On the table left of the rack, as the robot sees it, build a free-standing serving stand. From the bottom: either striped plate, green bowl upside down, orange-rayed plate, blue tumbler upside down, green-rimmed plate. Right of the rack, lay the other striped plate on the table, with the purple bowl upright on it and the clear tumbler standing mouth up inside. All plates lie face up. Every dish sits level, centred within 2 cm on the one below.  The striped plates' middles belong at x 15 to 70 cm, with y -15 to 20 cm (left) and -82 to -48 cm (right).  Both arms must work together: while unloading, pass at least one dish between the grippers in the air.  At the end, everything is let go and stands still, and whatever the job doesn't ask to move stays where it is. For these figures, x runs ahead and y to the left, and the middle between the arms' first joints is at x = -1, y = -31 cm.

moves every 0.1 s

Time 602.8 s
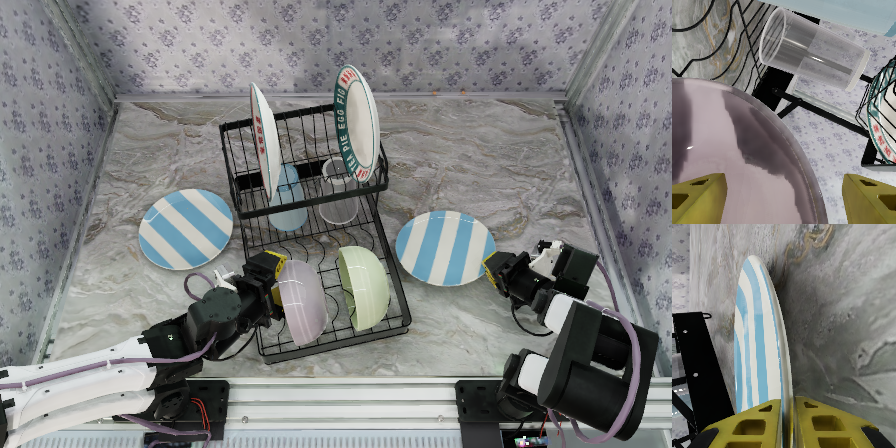C559 R574727364452553570540584464005 L478703347555529578489409541055

R499504507510495496496 L503482506503496495500
R500501505507496496496 L502485505502496496500
R500499504505497496496 L502487505501496497500
R500498503504497496496 L501489504501497497500
R500498502504498497496 L500493503
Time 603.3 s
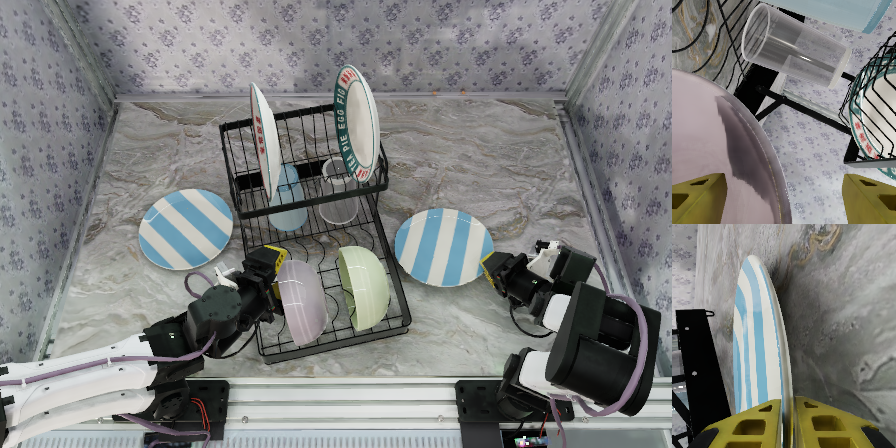C559 R573728365450550571541585468005 L479699349554525580485409538055

R500498502504498497496 L500498501
R500498502504498497496
R500498502503498497496
R500498502502498498496
R500498501
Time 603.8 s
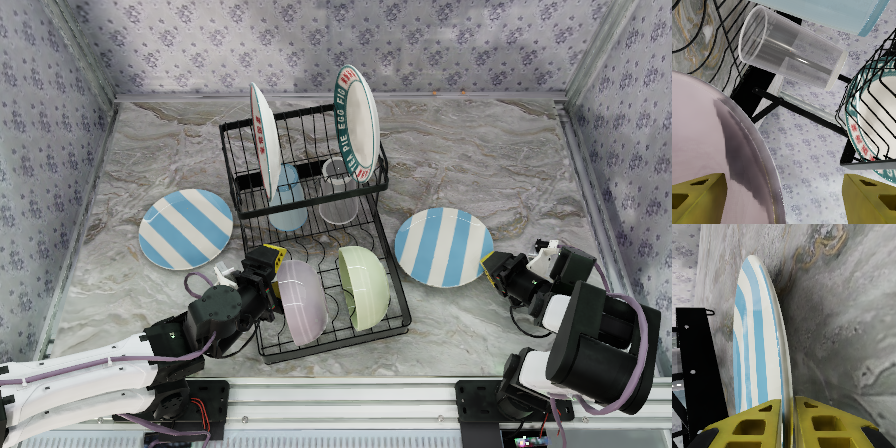C559 R574728365451550571543585471005 L479698349553525581484409538055

hold
hold
hold
R500499501501500500534 L500500500500501501460
R500499501501500500534 L500500500500501501460
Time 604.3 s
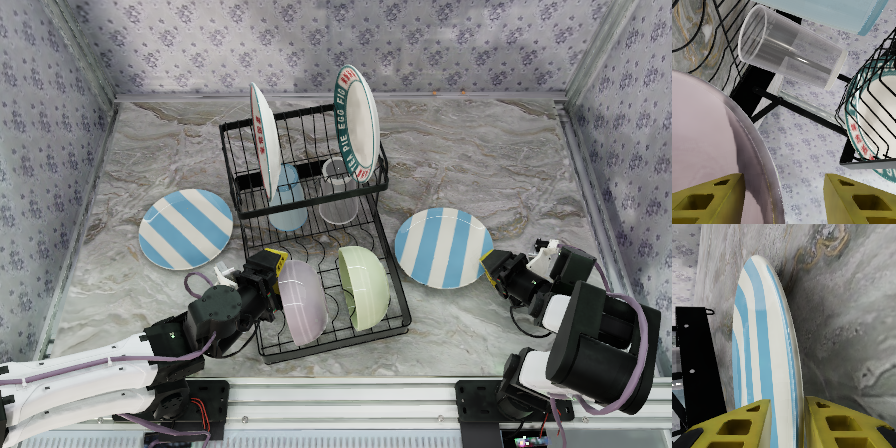C559 R574728365451550571544585471015 L479698349553524581484409538036

R500499501500500500523 L500500500500501501463
L500499500500501500483
L501496500500501498490
L502497499500501498490
L502498499500501499490
R506498496 L500499500500502497490
R512497491500499501500 L499498500500502495490
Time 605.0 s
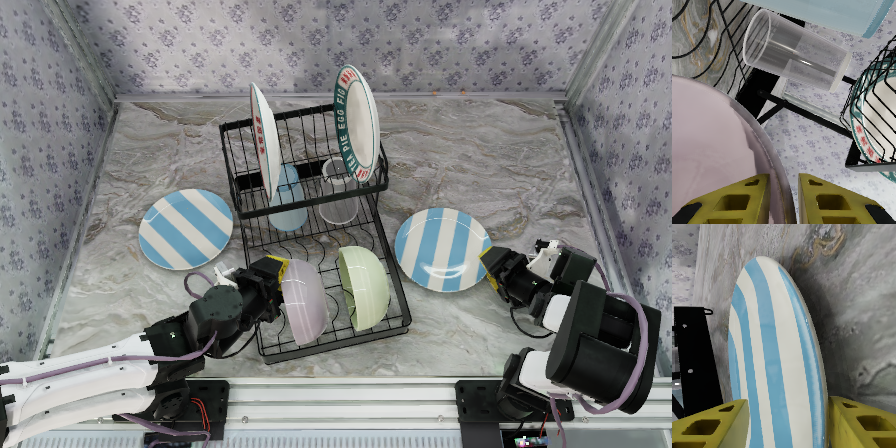C559 R575729364451550571544585470038 L479699349553526581486409539010

R512491485497499503500 L498500499500504493490
R506483483495497505500 L497500499501504491490
R505471487496499503500 L496500499501505490490
R507465491496502502500 L496500499502505489490
R513452498499508498500 L497500499502505489490
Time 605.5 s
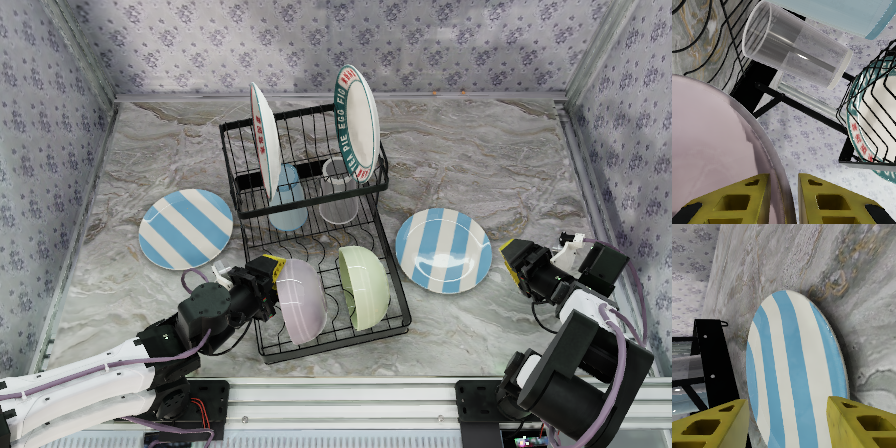C559 R582716364455549575546584473038 L477700349559522578481411540010

R519443505502512495500 L498499498502505489490
R524437507503515493500 L501499500502505491490
R530436508503519493500 L503498502502504492490
R537437503503522495500 L507496502503503493490
R543438498503525497500 L509493502504501493490
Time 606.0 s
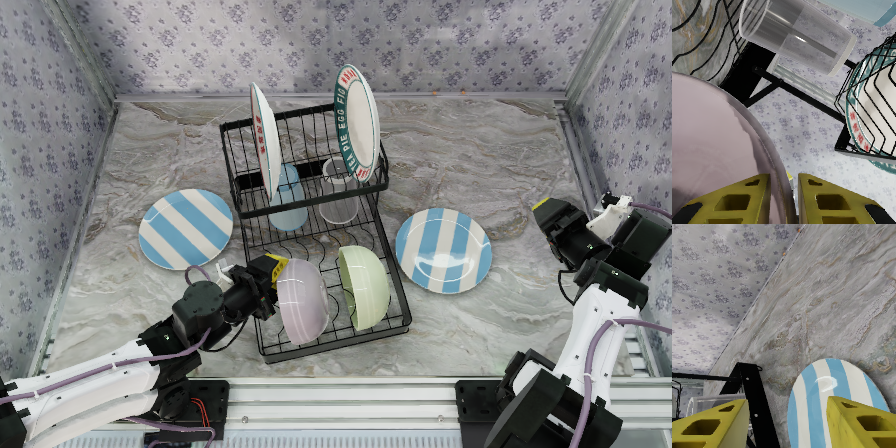C559 R592686369474541588555581479038 L479699350565517574477412541010

R548444489504526500500 L507491502505500493490
R550449484504526502500 L505490502506498493490
R545461480503524503500 L504488502507497493490
R539469481502521504500 L502484502507496493490
R527480485501515504500 L499482501506496494490
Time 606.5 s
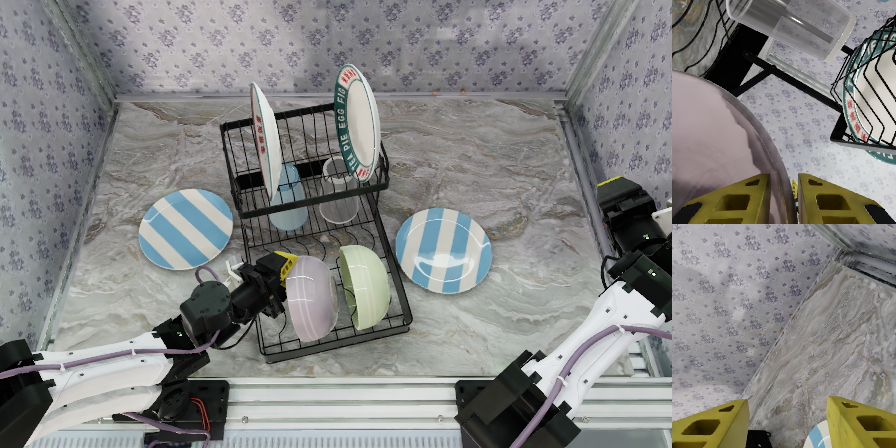C559 R611666364502533594551581471038 L483698350567513573474412539010

R519486488501511504500 L496483502504496496490
R510493493500507504500 L496484502504496496490
R505497495500505504500 L497484502504497496490
R502498497500503504500 L498483503504497495490
R502499497499503504500 L499483502504497495490
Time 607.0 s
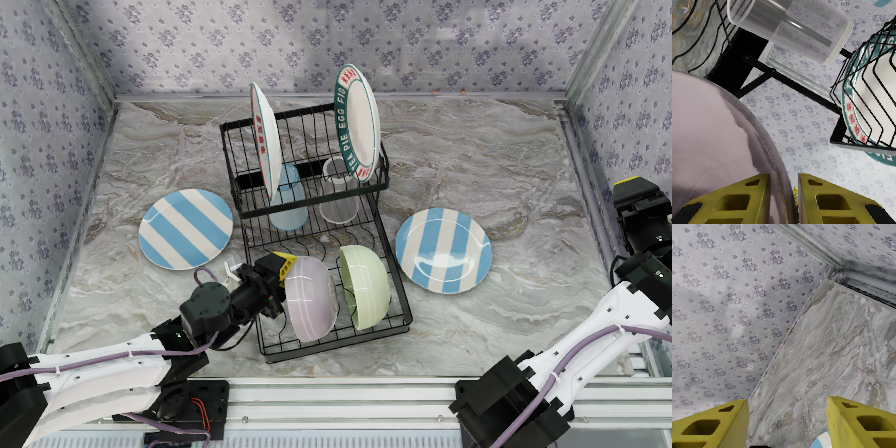C559 R614663363507532594548582469038 L482698350566513574474412539010

R502499497499503503500 L499483502504497495490
R501498497500503503500 L499483502504497495490
R502499498500502502500 L499483503504498495490
R502499498 L500485503504498495490
L501487502503499496490
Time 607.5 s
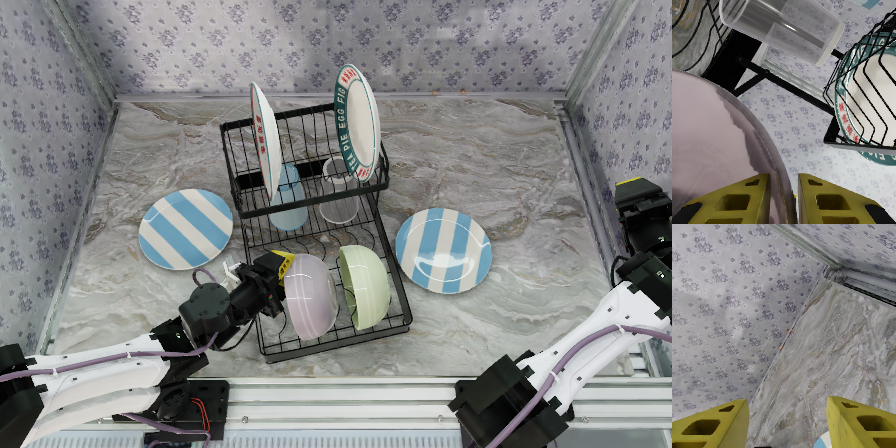C559 R615663362508533594545583467038 L482697350564512576472411537010

L501489501503500496490
L501490500503500496490
L501491500502501497490
L501494500
L501498500
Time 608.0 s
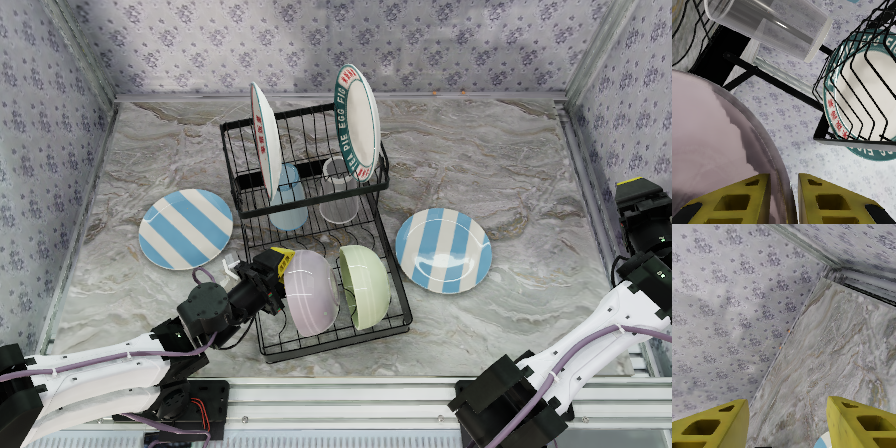C559 R615663362508533594545583467038 L482694351564508576470411535010

hold
hold
hold
L501502499
L501502499
hold
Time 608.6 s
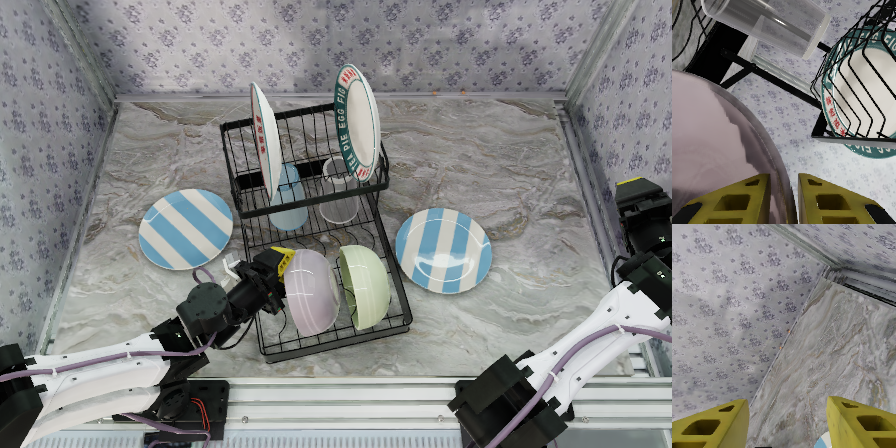C559 R615663362508533594545583467038 L482694350565508576469411535010

hold
hold
hold
hold
L499498499498499504490
L498496499497499508490
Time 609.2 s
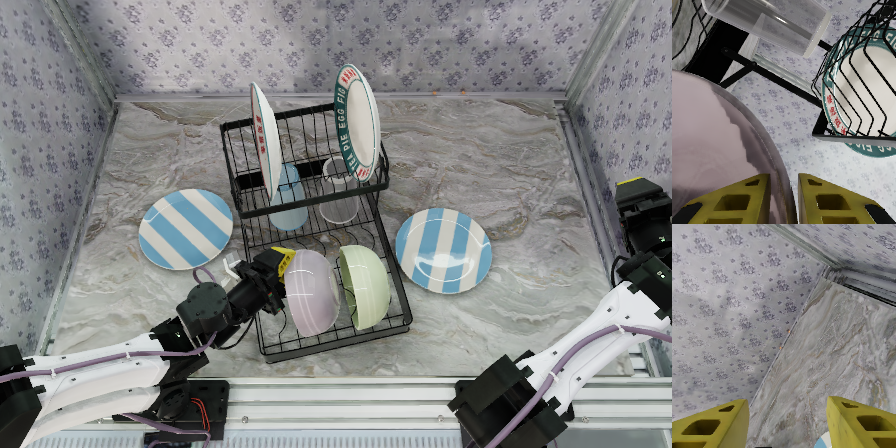C559 R615663362508533594545583467038 L482693350565508576470411535010

L497487499498499515490
L496486498498499521490
L496488493505500535490
L496493488511501546490
L500490479520504558490
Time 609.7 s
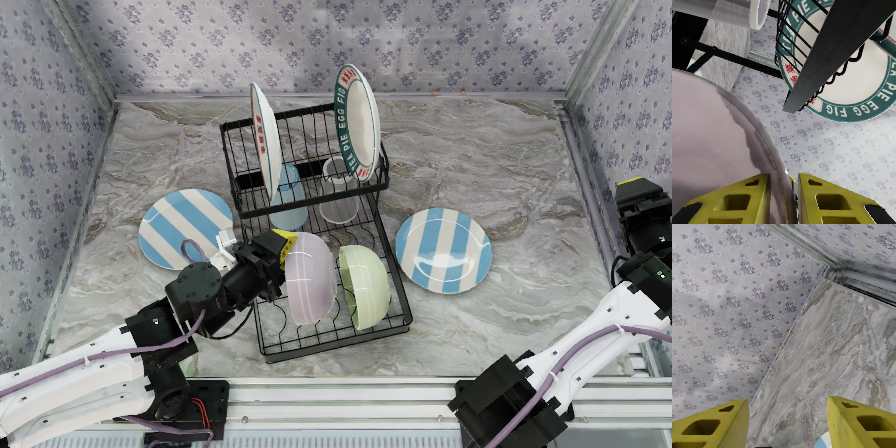C559 R615663362508533594545583467038 L485674347566512574490403524010

L500483475526505565490
L508475471532509567490
L512472473536511567490
L524485478536514565490
L534499482536516564490
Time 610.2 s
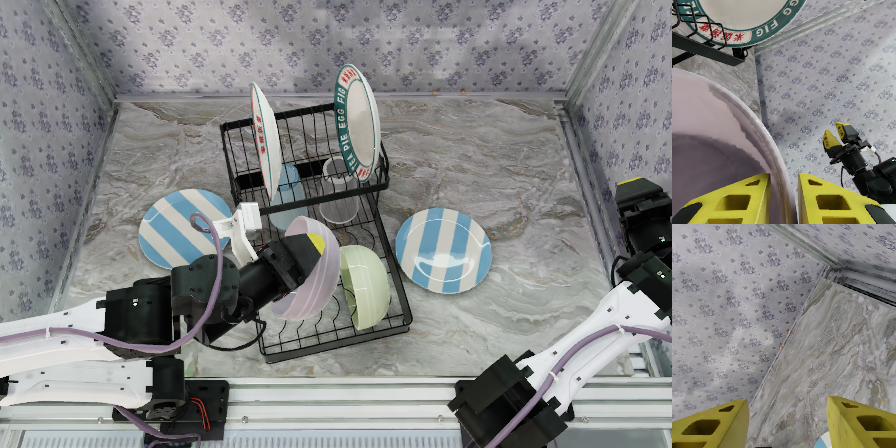C559 R615663362508533594545583467038 L498651333571521567545413479010

L547518488533518560490
L556529492530521556490
L560543498526522553490
L561548500523524550491
L561553502521524549491
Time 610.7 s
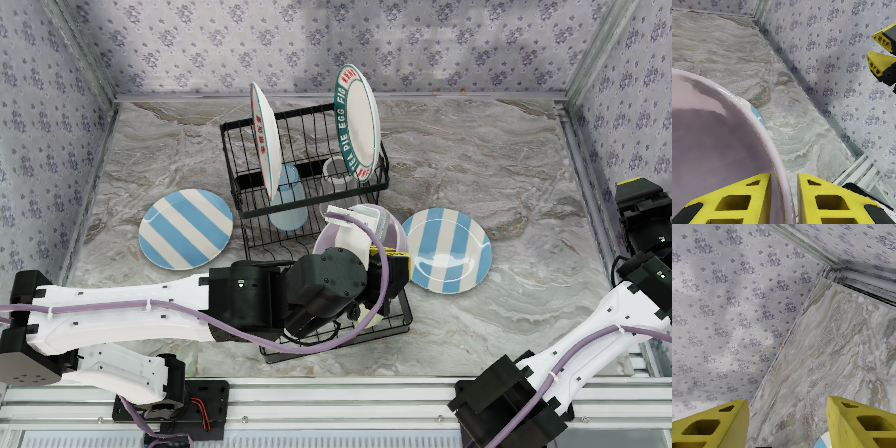C559 R615663362508533594545583467038 L528658330571541557570459442009

L560555503520524549491
L558553506519523546491
L555551508517523543491
L548553516514520536491
L543556524511517531491
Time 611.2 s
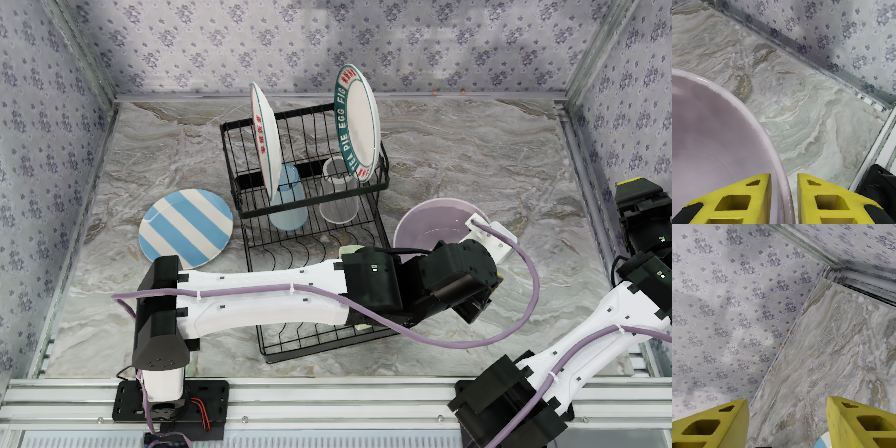C559 R615663362508533594545583467038 L560671332569556546559494420009

L528565537507511524491
L520571545503508518491
L506576552500504514491
L503572555498501509491
L498567543499500507491
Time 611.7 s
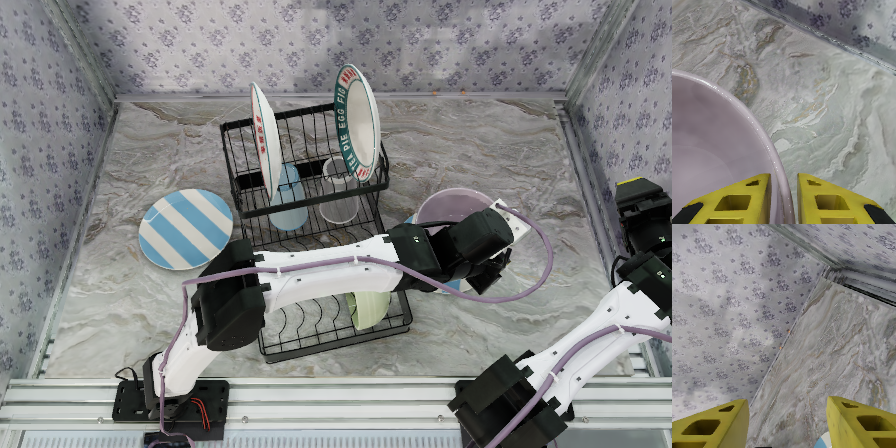C559 R615663362508533594545583467038 L569693351565563542556498417009

L493568529500500508491
L488563511500501510491
L487558499500502512491
L488543496501502511491
L489532498502502510491
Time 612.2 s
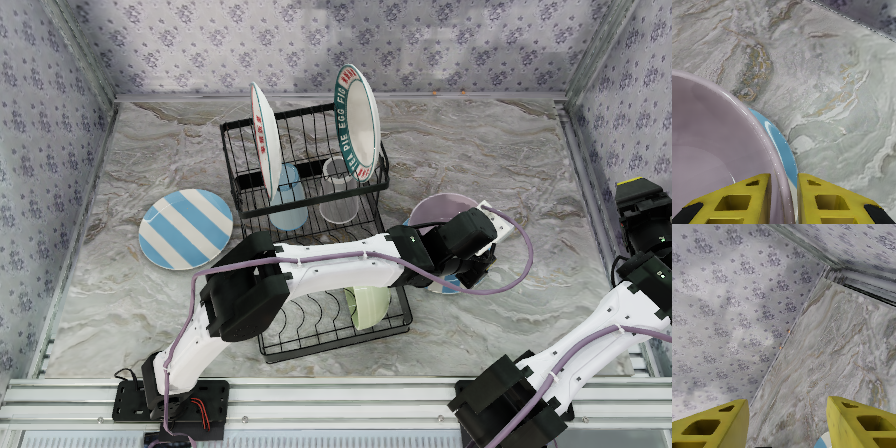C559 R615663362508532594545583467038 L568706357564565541557496418009

L489526498502502510491
L488527498502501510491
L487529498502501511491
L486529498502501511491
L487527498501501511491
